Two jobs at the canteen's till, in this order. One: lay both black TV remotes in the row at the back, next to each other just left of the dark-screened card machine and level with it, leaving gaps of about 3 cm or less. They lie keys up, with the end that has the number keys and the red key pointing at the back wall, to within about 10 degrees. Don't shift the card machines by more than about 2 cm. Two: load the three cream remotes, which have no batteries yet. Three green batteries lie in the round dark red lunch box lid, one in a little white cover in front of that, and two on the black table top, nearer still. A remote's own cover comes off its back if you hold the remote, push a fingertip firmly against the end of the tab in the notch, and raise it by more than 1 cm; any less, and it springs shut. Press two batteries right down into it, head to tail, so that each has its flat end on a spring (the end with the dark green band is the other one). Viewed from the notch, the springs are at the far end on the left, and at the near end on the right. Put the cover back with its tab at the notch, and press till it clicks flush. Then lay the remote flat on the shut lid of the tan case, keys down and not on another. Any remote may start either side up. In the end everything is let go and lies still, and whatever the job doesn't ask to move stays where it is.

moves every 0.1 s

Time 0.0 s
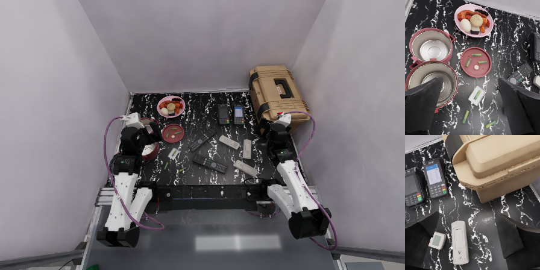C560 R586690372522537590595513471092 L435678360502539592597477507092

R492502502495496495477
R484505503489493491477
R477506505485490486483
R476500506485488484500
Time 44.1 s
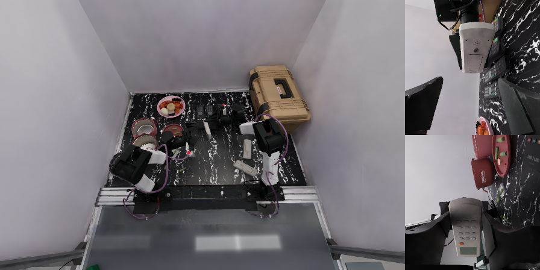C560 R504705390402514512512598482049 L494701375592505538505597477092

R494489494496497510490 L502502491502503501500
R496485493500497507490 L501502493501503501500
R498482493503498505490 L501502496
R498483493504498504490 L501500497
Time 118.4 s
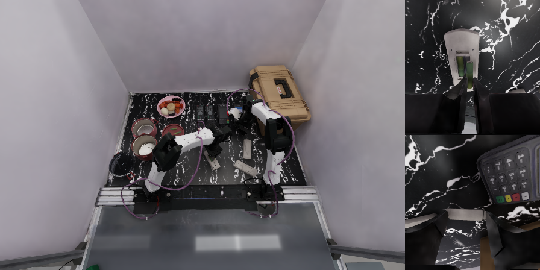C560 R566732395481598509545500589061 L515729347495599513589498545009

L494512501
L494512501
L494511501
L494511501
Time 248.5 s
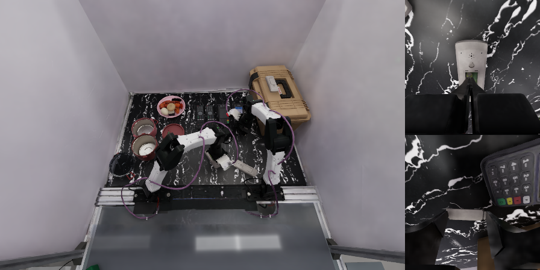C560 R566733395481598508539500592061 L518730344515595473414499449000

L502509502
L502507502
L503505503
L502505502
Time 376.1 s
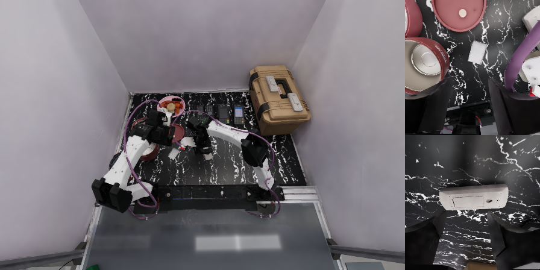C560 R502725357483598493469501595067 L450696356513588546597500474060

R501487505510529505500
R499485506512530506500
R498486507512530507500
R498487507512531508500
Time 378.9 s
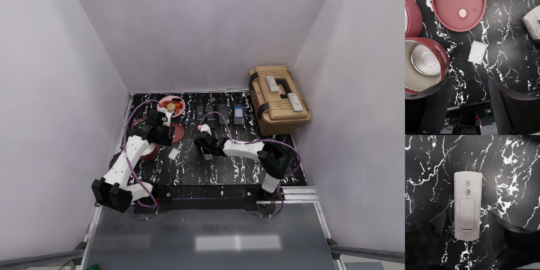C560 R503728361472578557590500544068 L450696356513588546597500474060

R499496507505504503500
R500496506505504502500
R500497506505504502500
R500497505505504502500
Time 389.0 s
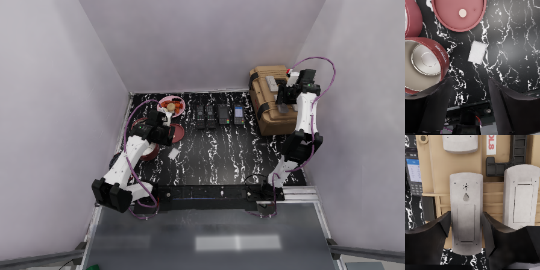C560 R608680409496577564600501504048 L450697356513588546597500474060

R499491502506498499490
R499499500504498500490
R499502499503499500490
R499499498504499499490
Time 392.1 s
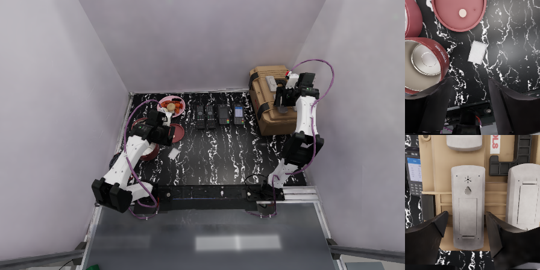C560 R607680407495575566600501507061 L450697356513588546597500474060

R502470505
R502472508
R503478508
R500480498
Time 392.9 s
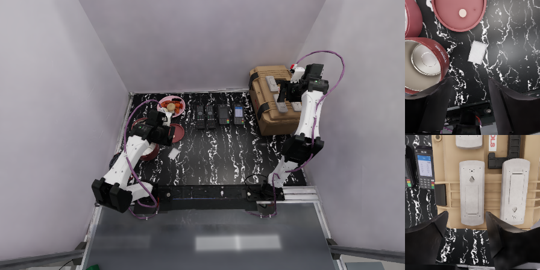C560 R607668403495576564600502506061 L450697356513588546597500474060

R498485493505500499500
R498489494504500499500
R499492496504500499500
R499494497503500499500
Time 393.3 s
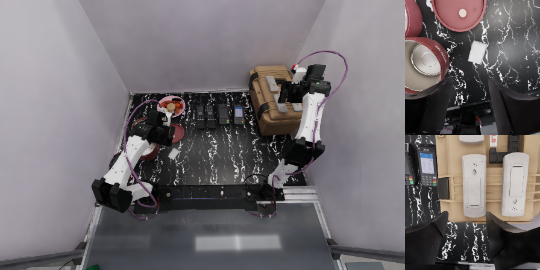C560 R606666399495576565600501506061 L450697356513588546597500474060

R500494500504499499500
R501493503504499499500
R501493505504499499500
R501493506504499499500
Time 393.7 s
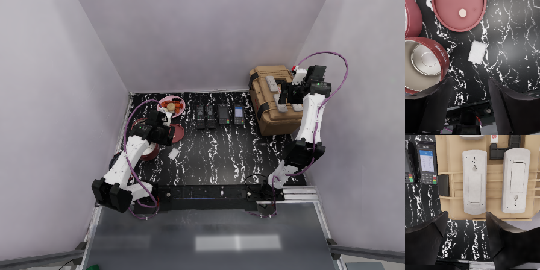C560 R606666397495576564600501506061 L450697356513588546597500474060

R500494507504499499500
R500493507505499499500
R500493507505499499500
R500493507504499499500
R500495506504500500500
R499496504
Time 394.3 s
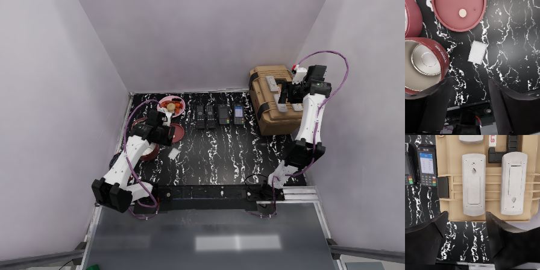C560 R606665399496575566600500506061 L450697356513588546597500474060

R499497503
R499499501
hold
R499502499
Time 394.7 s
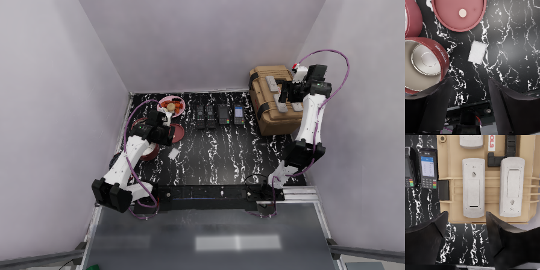C560 R606664399495573568600500507061 L450697356513588546597500474060

R499502499
hold
hold
hold
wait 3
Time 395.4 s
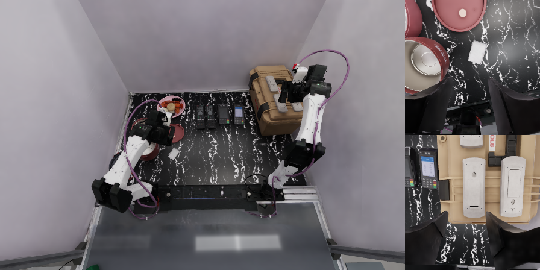C560 R606664399495573568600500507061 L450697356513588546597500474060

hold
hold
hold
hold
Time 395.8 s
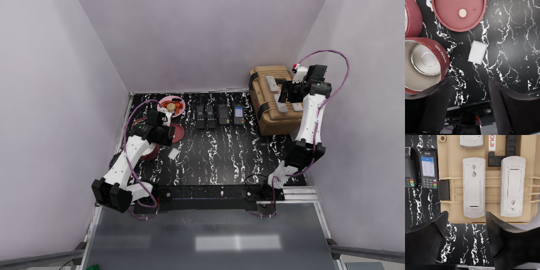C560 R606664399495573568600501506061 L450697356513588546597500474060

hold
hold
hold
hold
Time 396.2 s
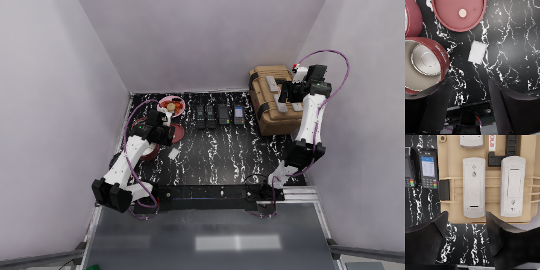C560 R606664399495573568600501506061 L450697356513588546597500474060

done
